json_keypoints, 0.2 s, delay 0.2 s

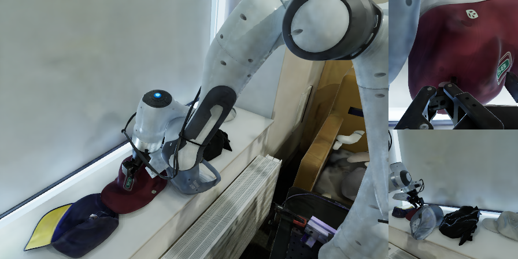R 655 26 90, 36 -7 -93, 21 98 1, 65. Camera 202 462 661, 40 -73 -55, -88 -48 0
{"arm": {"points": [611.8, 33.7, 201.1, 646.5, -16.0, 89.1, 664.1, 67.6, 90.0]}}

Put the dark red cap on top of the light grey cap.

{"arm": {"points": [614.2, 36.9, 194.7, 649.8, -11.8, 83.1, 666.7, 68.7, 83.7]}}
